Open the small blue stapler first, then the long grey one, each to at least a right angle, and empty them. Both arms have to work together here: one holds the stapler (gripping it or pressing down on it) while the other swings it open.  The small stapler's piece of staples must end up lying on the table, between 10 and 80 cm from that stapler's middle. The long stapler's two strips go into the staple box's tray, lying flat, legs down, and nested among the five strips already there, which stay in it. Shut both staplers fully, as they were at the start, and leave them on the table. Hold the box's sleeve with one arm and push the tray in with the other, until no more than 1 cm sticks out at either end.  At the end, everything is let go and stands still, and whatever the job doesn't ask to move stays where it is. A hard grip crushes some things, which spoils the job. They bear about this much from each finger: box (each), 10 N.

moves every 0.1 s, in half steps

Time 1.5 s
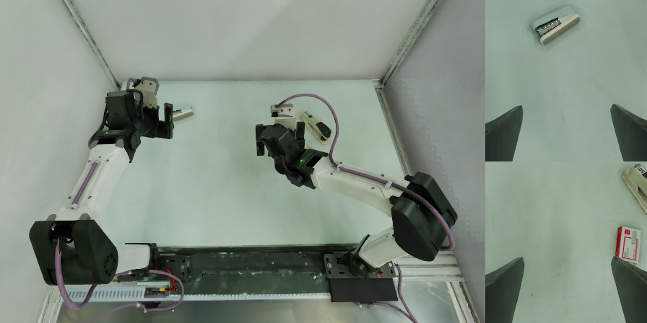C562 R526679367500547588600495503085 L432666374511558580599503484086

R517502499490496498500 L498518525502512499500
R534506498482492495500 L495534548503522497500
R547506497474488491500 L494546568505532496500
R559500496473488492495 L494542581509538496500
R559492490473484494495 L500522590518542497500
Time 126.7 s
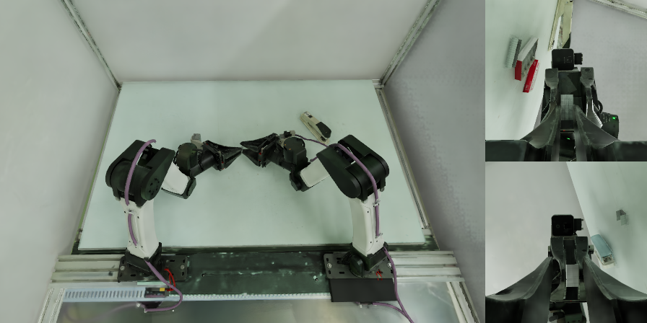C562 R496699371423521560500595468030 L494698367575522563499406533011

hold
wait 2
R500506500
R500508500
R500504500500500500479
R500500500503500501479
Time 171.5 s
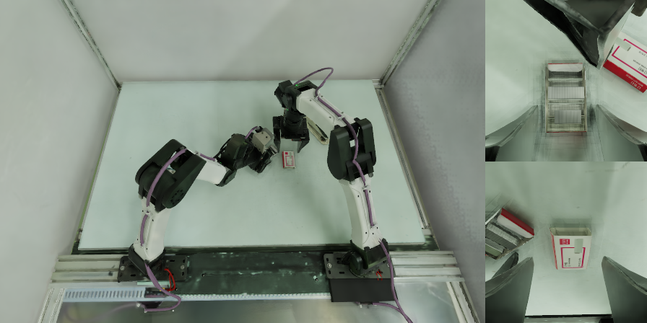C562 R540710373500600498600499497067 L518713372570544556563498422054

L501500502500500500495
L500500500500500500495
L500500500500500500495
L499502498500500500495
L499502498500500500495
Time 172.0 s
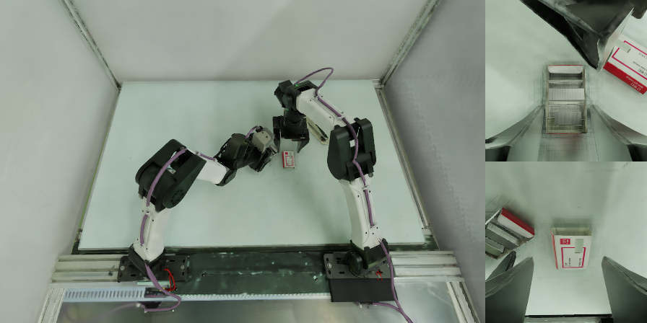C562 R539710373500600498600500497067 L519713373571543556563498422045

L499502498500500500495
hold
hold
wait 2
L497504499
L497504499498500501495
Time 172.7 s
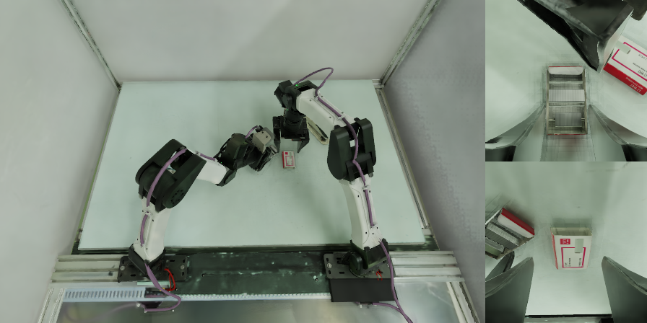C562 R539710373500600498600500497067 L519713373571543556563498422041

L497504499498500501495
L497504499498500501495
L497502499
hold
L497504499
L497502499
hold
L484496479
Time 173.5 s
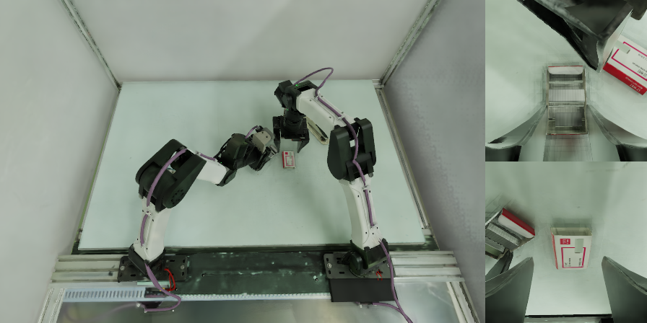C562 R539710373500600498600500497067 L519713373571543556563498422037

L469490459499498503500
L465486434
L467482423495498504500
R500510500 L481480421
R502520499 L490478422
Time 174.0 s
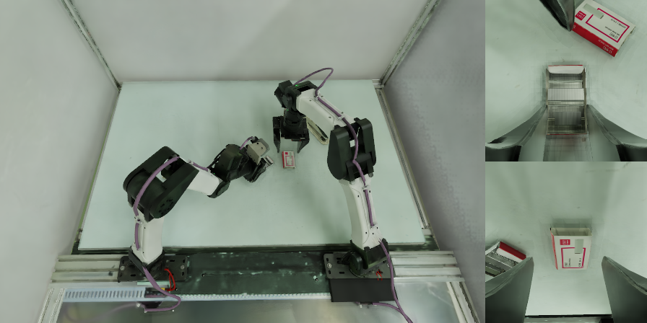C562 R540711373500600498600499497067 L514713360571546554562497421037

R503528501 L493476424501494502500
R502530506 L497476427503492501500
R500528509 L503474437504490498500
R498528510 L502476449506490498500
R497526508 L501474462505488496500
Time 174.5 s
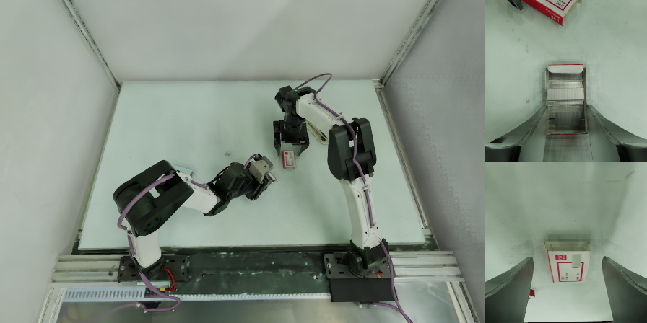C562 R540715373501600497600499497067 L515713343570549551560497420037

R497518508 L499474483507488495500
R498516505 L500474489507488495500
R499512503 L500474491507490495500
R498512501 L502476488507492495500
R500512500 L503476486507494495500
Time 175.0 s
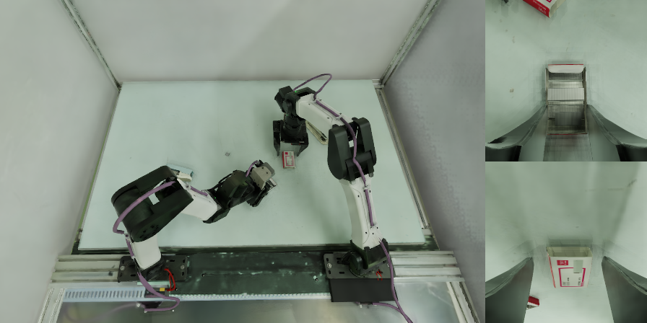C562 R540716373500600499600500497067 L516713339569549553562497422037

R500512500 L502476488507492495500
R499512498 L502476488505492496500
R499510498 L502476488505492496500
R499510498 L501476493505494496500
R499508498 L498478501505494496500
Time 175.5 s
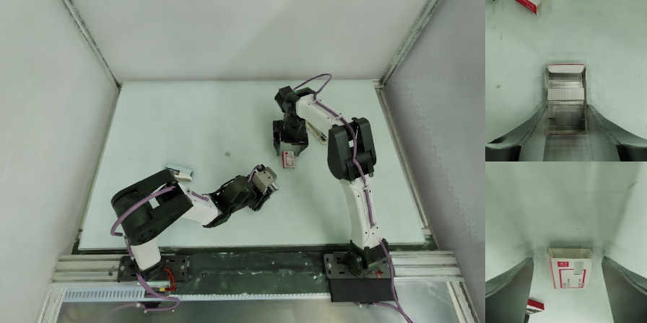C562 R540716374500600499600500497067 L517713335569549553562497422037

R499508498 L496478506505494496500
R499508498 L494478507505494496500
R499508498 L494478507506494498500
R499506498497500499495 L494478507506494498500
R500502500500500500495 L497480508505494496500
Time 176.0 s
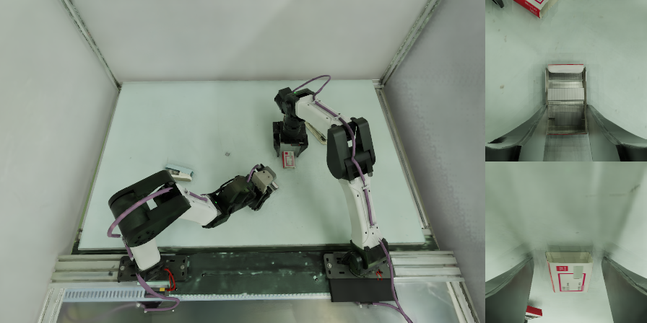C562 R540718373500600498600500497065 L516711336569548555563498423037

R498498501500500500495 L497488503
R499496503500500500495
R498496501500500500495
R497496503501500502495
R497496503503502501495
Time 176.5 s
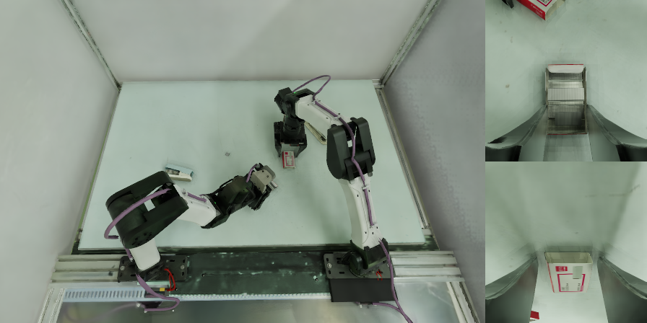C562 R540718373500600498600499497057 L516710336568547556565498424037

R497496503503502501495
R497498503503502501495
R499496503500500500495
R499496503500500500495
R499496503500500500495
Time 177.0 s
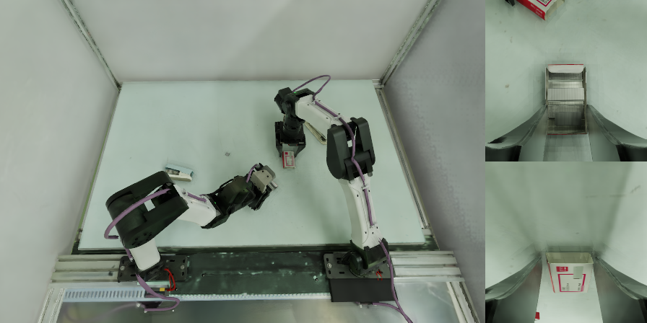C562 R540718373500600498600500497050 L516710336568547556565498424037

R499498503
hold
hold
hold
hold
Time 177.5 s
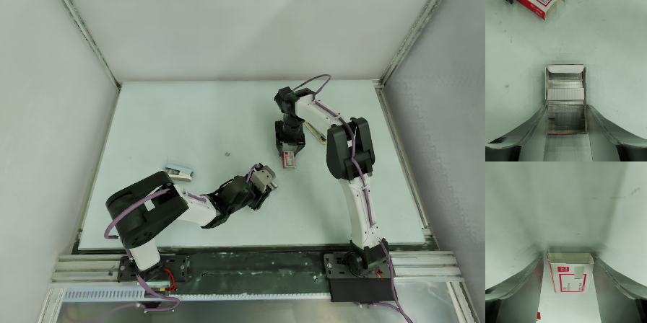C562 R540718374500600499600500497048 L516710336568547556565498424037

R499500498500500500495
R501500497500500500495
R501500497500500500495
R501500497500500500495
R501500497500500500495
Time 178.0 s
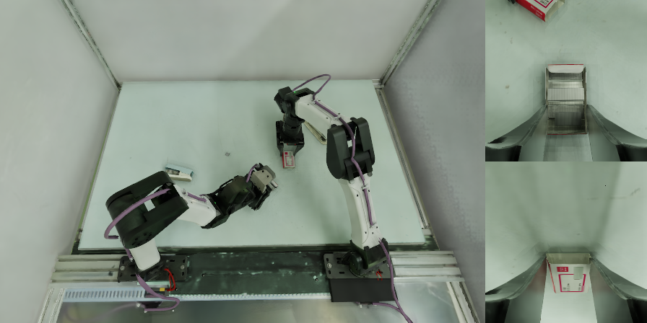C562 R540718374500600499600500497041 L516710336568547556565498424037

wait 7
R500500496
R500500496
hold
hold
R503490492500514500500
R505482487498528501500
